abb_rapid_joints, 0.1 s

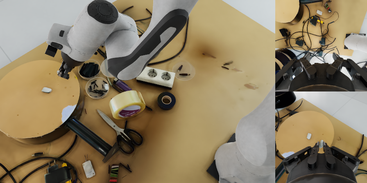R joints -39 37 46 -124 -62 176 -26, 626 -134 123, 45 34 -83, 60 -80 0, 14. L joints 1 -41 1 -153 1 112 46, 329 319 312, 0 0 -100, -100 -1 0, 85. Camera 151 0 750, 32 -35 -88, -74 -67 -1
T_ROB_R: MoveAbsJ [-39.4,36.7,46.2,-124.2,-62.3,176.4,-26.0], vmax, fine, tool0;
T_ROB_R: g_MoveTo 14.3;
T_ROB_L: MoveAbsJ [0.8,-41.1,0.7,-152.9,0.6,111.7,45.5], vmax, fine, tool0;
T_ROB_L: g_MoveTo 85.0;

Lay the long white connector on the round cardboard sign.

T_ROB_R: MoveAbsJ [-39.5,40.8,48.5,-120.9,-60.8,173.3,-30.2], vmax, fine, tool0;
T_ROB_R: g_MoveTo 0.0;
